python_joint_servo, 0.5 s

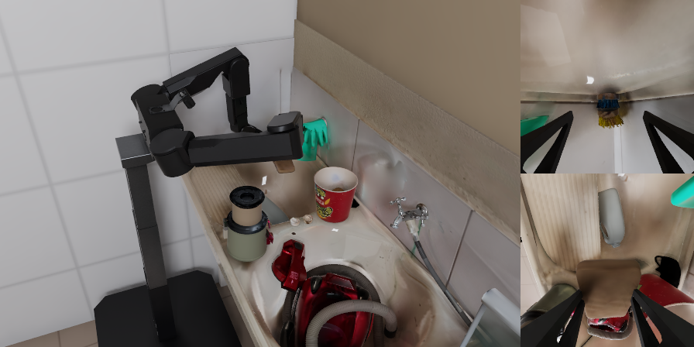R joints -108 35 114 -97 -97 32 67, 412 -124 465, -5 14 -99, 100 -3 -5, 60. L joints -73 -177 -6 102 16 4 -46, 501 292 310, 74 27 -62, -34 94 -1, 99. Camera -212 -1445 1393, 31 76 -56, 93 -38 0
right.servo_j([-1.882, 0.619, 1.992, -1.690, -1.698, 0.554, 1.162])
right.gripper.move(0.060)
left.servo_j([-1.278, -3.086, -0.112, 1.775, 0.276, 0.068, -0.798])
left.gripper.move(0.099)

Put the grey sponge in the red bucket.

right.servo_j([-1.900, 0.722, 1.989, -1.412, -1.777, 0.384, 1.207])
right.gripper.move(0.019)
